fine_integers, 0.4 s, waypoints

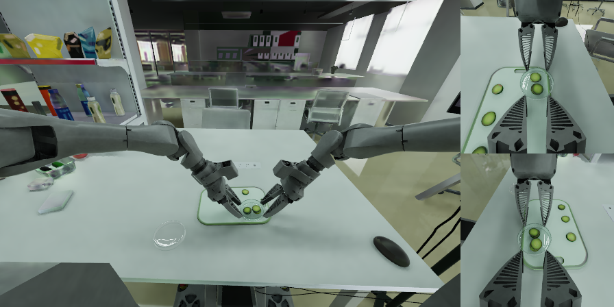R 223 -119 43, 0 56 -83, 100 0 0, 54. L 222 -13 41, 1 -56 -83, -100 -2 0, 53. Base. Camera -240 26 557, 87 -1 -50, -1 -100 1
22268,-11863,4280,-18883,-18809,-5769,5402,22183,-1314,4102,19031,-18681,5758,5335,0,0,0

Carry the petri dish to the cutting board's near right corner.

23328,-11979,3988,-18781,-18939,-5869,5414,23225,-2375,3889,18887,-18798,5822,5423,-73,-28,2
